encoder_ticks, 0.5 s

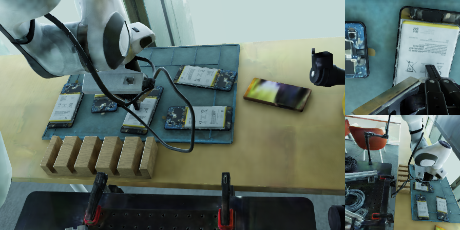R joints 17 39 -4 -115 8 155 5, 577 129 33, 0 1 -100, -3 100 1, 0. Camera -4 -198 714, 61 25 -75, 17 -97 -19
2242,2497,2002,736,2136,3817,2108,0

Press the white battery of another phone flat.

2252,2518,1996,734,2137,3835,2129,0
